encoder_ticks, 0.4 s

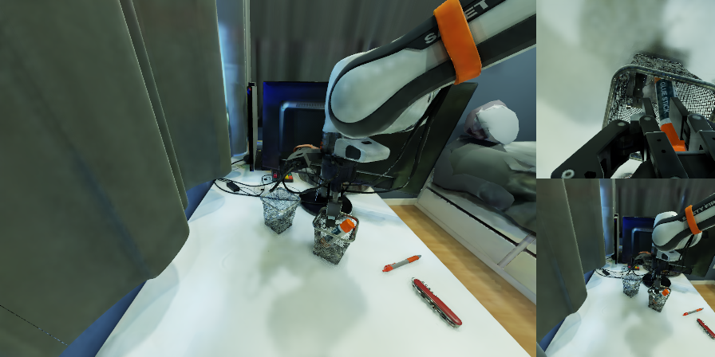R joints 36 54 -22 -75 25 118 143, 661 261 112, -13 2 -99, 71 -69 -11, 22. Camera 423 550 402, 80 -37 -47, -40 -92 3
2454,2662,1801,1198,2335,3387,3675,22

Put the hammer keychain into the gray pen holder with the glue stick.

2461,2588,1779,1190,2314,3320,3680,22
